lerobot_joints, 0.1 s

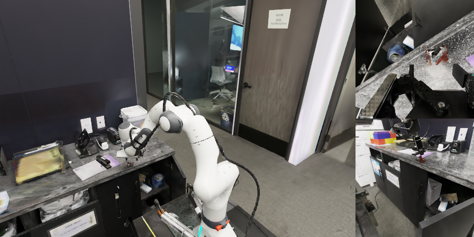R joints 12 31 3 -106 -31 148 72, 689 154 66, 29 -17 -94, 55 83 3, 66. Camera -542 554 923, 77 -49 -40, -54 -84 0
{"j1.pos": 12.0, "j2.pos": 30.6, "j3.pos": 3.3, "j4.pos": -105.5, "j5.pos": -30.9, "j6.pos": 147.7, "j7.pos": 72.3, "grip.pos": 78}

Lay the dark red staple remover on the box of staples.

{"j1.pos": 13.2, "j2.pos": 32.2, "j3.pos": 3.0, "j4.pos": -103.1, "j5.pos": -30.9, "j6.pos": 145.5, "j7.pos": 73.6, "grip.pos": 78}
